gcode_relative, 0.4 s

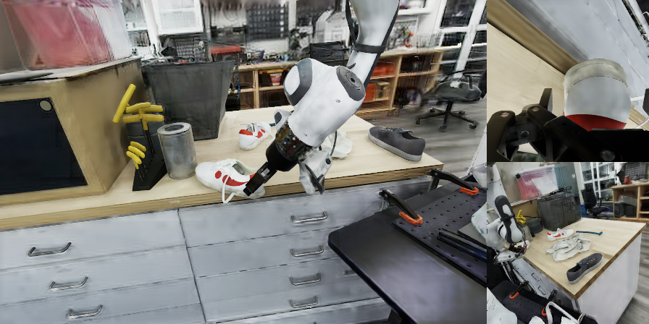R 399 354 28, 52 31 -80, -51 86 -1, 88. Camera -88 593 384, 81 -35 -47, -43 -90 -7

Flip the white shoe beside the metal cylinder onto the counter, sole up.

G91 G1 X0.6 Y0.1 Z1.0 A0.2 B0.1 C0.4 S47.8
